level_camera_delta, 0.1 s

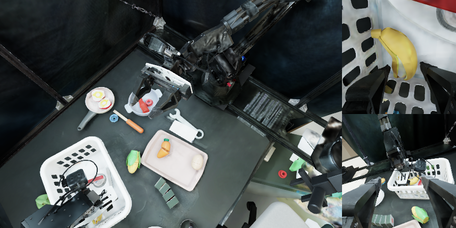R -69 415 192, -63 2 -78, -74 29 60, 59. L -240 676 -61, -20 97 -14, 79 25 56, 45. Camera 707, 0 92 39, 100 0 0

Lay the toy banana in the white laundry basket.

R500500500500500500501 L500483500500500500501
